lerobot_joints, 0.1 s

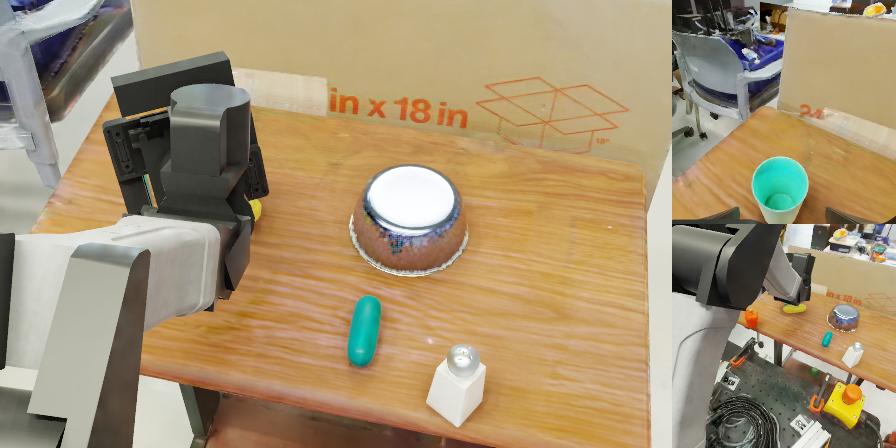R joints 7 128 82 22 -26 -12, 576 140 52, 76 54 -36, 58 -81 2, 74. Camera 80 -147 639, 62 17 -77, 27 -96 0
{"j1.pos": 7.2, "j2.pos": 127.9, "j3.pos": 82.0, "j4.pos": 22.2, "j5.pos": -26.0, "j6.pos": -12.0, "grip.pos": 100}

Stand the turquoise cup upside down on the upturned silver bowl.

{"j1.pos": 8.7, "j2.pos": 132.5, "j3.pos": 87.6, "j4.pos": 20.8, "j5.pos": -23.8, "j6.pos": -10.8, "grip.pos": 100}
